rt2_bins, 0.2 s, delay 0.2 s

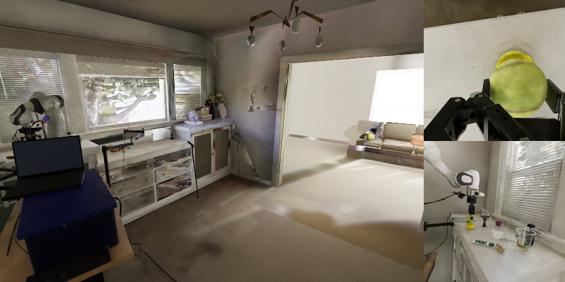R 373 200 85, 0 -3 -100, -7 100 -3, 63. Camera -2048 -81 601, 79 -56 -25, -58 -82 0

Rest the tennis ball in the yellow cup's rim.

0 128 128 123 128 128 127 189
